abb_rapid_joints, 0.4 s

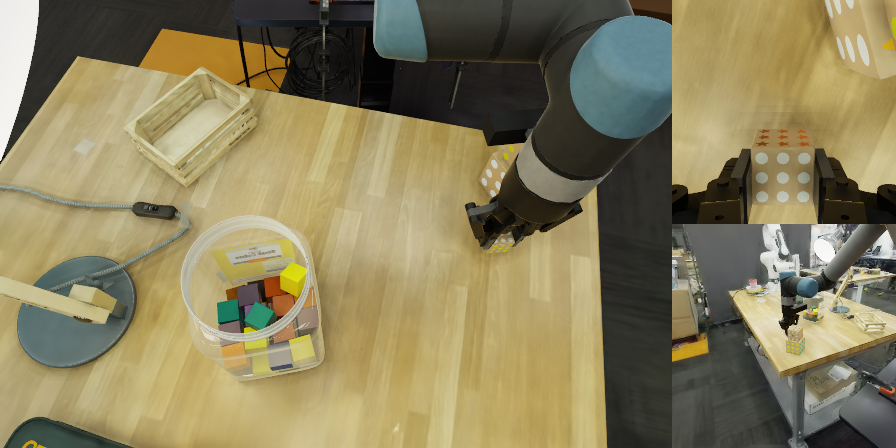R joints -183 -54 100 -136 -90 171, 624 106 48, -1 1 -100, -11 99 1, 28. Camera 865 -112 557, -45 0 -89, 1 100 0
MoveAbsJ [-182.7,-53.8,100.2,-136.0,-89.8,171.3], vmax, fine, tool0;
g_MoveTo 27.6;

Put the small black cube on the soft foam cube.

MoveAbsJ [-181.6,-65.5,99.6,-124.2,-90.1,164.0], vmax, fine, tool0;
g_MoveTo 0.0;
